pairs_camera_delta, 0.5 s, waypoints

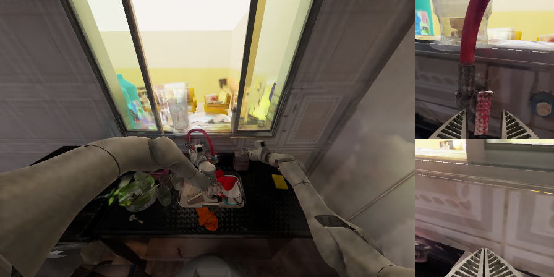R 278 88 903, -34 -10 93, 92 -21 32, 0. L -105 83 879, -34 -28 90, 94 -20 29, 38. Base. Camera 743, 0 -84 -55

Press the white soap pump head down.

R: position x=-1 y=+7 z=+5 rotation rx=-0.3 ry=+0.2 rz=-0.2 | L: rotation rx=-0.1 ry=+0.1 rz=+0.0 grip=-1 | base forward=+0 left=+0 turn_left=+0.0
